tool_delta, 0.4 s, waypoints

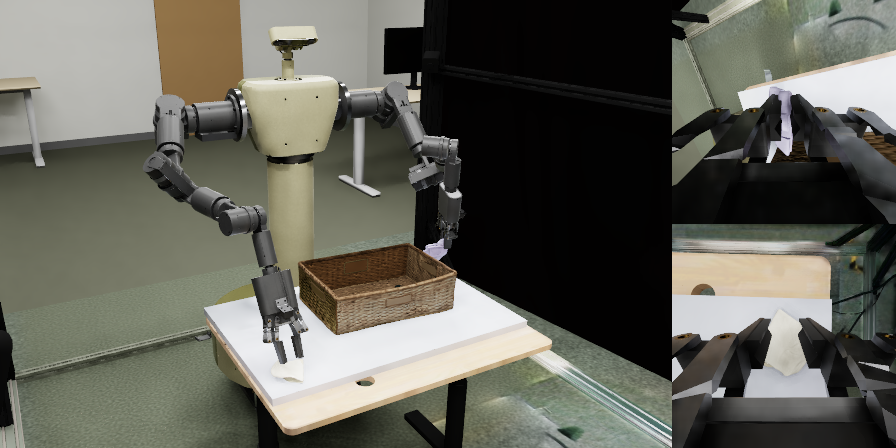R -109 813 1313, 24 90 -36, -86 3 -51, 31. L 352 750 1884, 3 96 27, 27 25 -93, 9. Camera 874, 0 34 94, 100 0 0

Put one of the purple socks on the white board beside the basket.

R500500500500500500502 L494550523492498498491
